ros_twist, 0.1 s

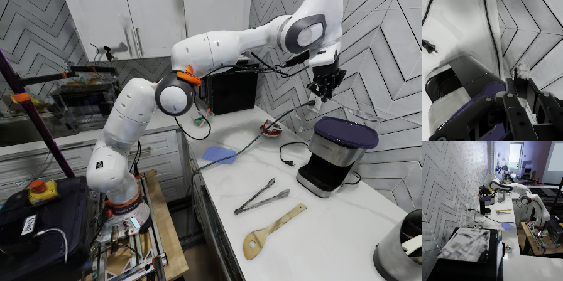R 787 -197 326, 41 -10 -91, 87 -25 42, 18. Camera 115 -564 573, 36 74 -57, 89 -45 -2

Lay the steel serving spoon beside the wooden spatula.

twist: {linear: {x: -0.063, y: -0.058, z: 0.000}, angular: {x: 0.02, y: -0.02, z: -0.18}}
gripper: {position: 0.000}
